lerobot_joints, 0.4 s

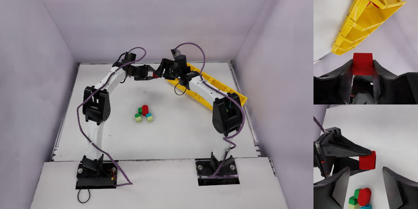R joints 24 109 87 -5 -11 32, 482 -28 201, 71 54 -45, 26 -80 -55, 55. L joints -20 129 112 -34 33 -103, 498 5 169, 33 -69 -65, 84 -10 53, 31. Camera -171 6 947, 51 -1 -86, -2 -100 0
{"right_j1.pos": 24.2, "right_j2.pos": 109.3, "right_j3.pos": 87.2, "right_j4.pos": -5.4, "right_j5.pos": -11.4, "right_j6.pos": 31.9, "right_grip.pos": 59, "left_j1.pos": -19.6, "left_j2.pos": 128.5, "left_j3.pos": 112.4, "left_j4.pos": -34.1, "left_j5.pos": 33.2, "left_j6.pos": -102.5, "left_grip.pos": 33}

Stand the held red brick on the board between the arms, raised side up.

{"right_j1.pos": 24.4, "right_j2.pos": 109.6, "right_j3.pos": 85.7, "right_j4.pos": -2.1, "right_j5.pos": -10.5, "right_j6.pos": 32.3, "right_grip.pos": 59, "left_j1.pos": -19.6, "left_j2.pos": 128.5, "left_j3.pos": 112.4, "left_j4.pos": -34.1, "left_j5.pos": 33.2, "left_j6.pos": -102.5, "left_grip.pos": 0}
